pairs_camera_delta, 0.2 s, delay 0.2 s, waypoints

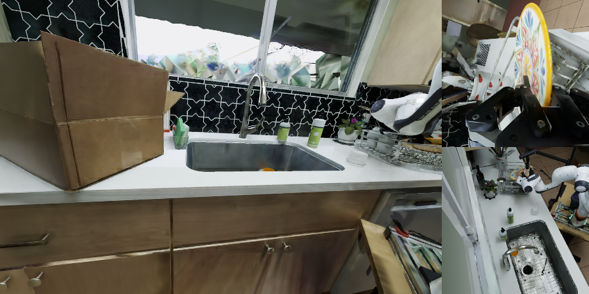R 1044 -38 767, 88 46 12, -46 89 -3, 24. Camera 510, 10 -94 -33

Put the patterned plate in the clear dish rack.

position x=-4 y=+5 z=+11 rotation rx=+2.0 ry=-1.5 rz=+0.0 grip=-1
